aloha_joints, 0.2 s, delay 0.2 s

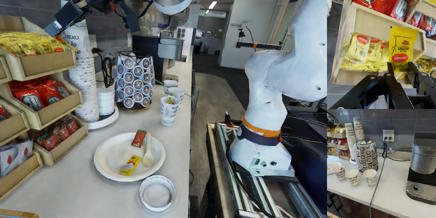R joints 21 -16 -3 -141 39 178 -45, 597 149 365, 75 29 -60, -39 92 -4, 28. Camera 282 516 393, 10 -88 -46, -98 -16 9
[0.371, -0.273, -0.044, -2.460, 0.679, 3.114, -0.782, 0.32]

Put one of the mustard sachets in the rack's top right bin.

[0.373, -0.063, 0.038, -2.311, 0.698, 3.491, -0.591, 0.00]
